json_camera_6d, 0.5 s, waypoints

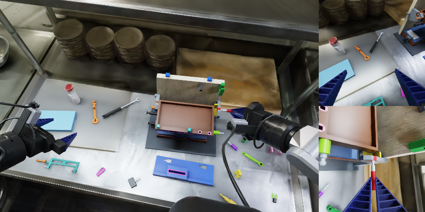R 259 21 784, -46 -27 85, 8 -96 -26, 10. L -319 69 728, 43 -30 85, 86 43 -28, 103. Camera 851, 0 -51 -86
{"right": {"position": [0.259, 0.021, 0.784], "rotation": [-0.883, 0.049, -0.466, 0.083, -0.962, -0.259], "gripper": 0.010}, "left": {"position": [-0.319, 0.069, 0.728], "rotation": [0.286, -0.852, -0.438, 0.857, 0.432, -0.281], "gripper": 0.103}}

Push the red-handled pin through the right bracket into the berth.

{"right": {"position": [0.255, 0.021, 0.784], "rotation": [-0.883, 0.049, -0.466, 0.083, -0.962, -0.259], "gripper": 0.000}, "left": {"position": [-0.319, 0.069, 0.728], "rotation": [0.286, -0.852, -0.438, 0.857, 0.432, -0.281], "gripper": 0.103}}
